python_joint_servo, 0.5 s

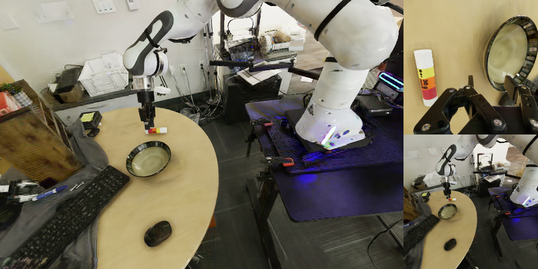R joints -36 61 15 -74 18 122 -32, 675 -190 113, 6 51 -86, 10 85 51, 55. Camera 428 460 661, 1 -71 -70, -99 8 -10
arm.servo_j([-0.621, 1.060, 0.267, -1.293, 0.314, 2.128, -0.558])
arm.gripper.move(0.055)

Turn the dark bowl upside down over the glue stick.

arm.servo_j([-0.632, 1.022, 0.277, -1.354, 0.315, 2.142, -0.565])
